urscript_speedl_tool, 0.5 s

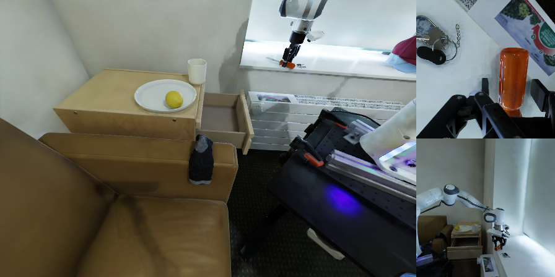R 484 335 957, 0 100 0, -75 0 -66, 56. Camera 423, 4 72 69, 100 -6 0

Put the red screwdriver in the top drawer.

speedl(in_tool([0.000, 0.000, -0.001, 0.01, 0.00, 0.00]), a=5)
rq_move(220)
